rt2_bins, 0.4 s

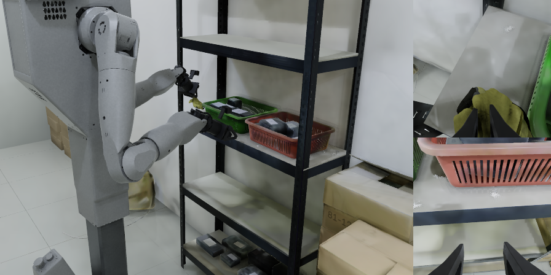R 496 -258 489, 85 -14 -50, -17 -99 0, 37. L 684 210 542, 68 22 -70, 31 -95 1, 11. Base. Camera -707 -1443 1096, 63 70 -34, 75 -67 0

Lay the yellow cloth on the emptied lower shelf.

0 128 128 128 128 128 128 148 128 130 130 130 127 128 235 128 128 128
